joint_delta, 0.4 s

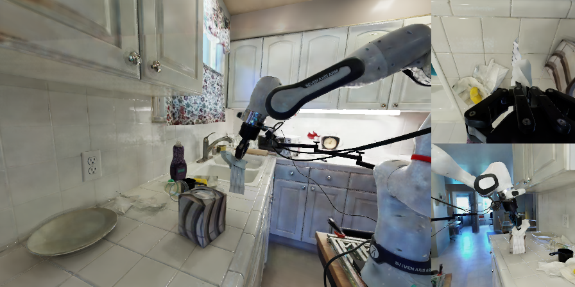R joints -8 -20 -8 -138 0 137 -7, 498 -129 195, 31 -5 -95, 15 99 0, 5. Camera 434 567 383, 22 -96 -16, -97 -22 3

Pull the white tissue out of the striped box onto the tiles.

R492499442433515582405495
